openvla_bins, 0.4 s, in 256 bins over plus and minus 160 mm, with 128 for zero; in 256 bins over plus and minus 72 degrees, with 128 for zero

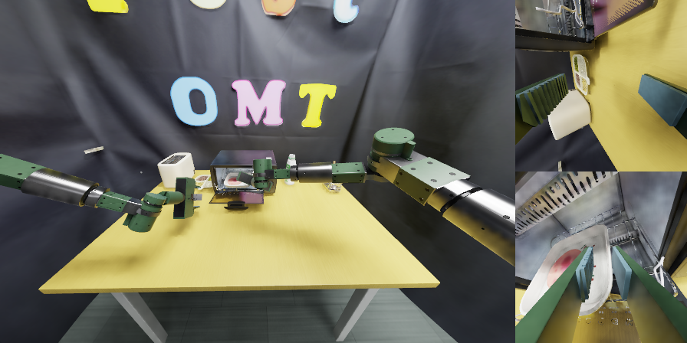R -39 44 775, -19 0 98, 92 35 18, 22. L -289 121 687, 0 16 99, 1 99 -16, 85. Base. Camera 491, 0 -90 -44

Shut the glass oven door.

144 136 66 131 131 123 67 128 128 128 128 128 128 255 128 128 128
